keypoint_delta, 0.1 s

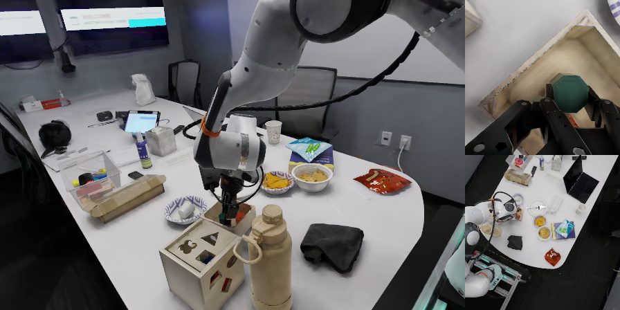R -71 552 693, -24 97 -6, -22 1 98, 38. Camera 592, -4 43 90, 100 9 0

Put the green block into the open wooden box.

R498504501491500537507499465
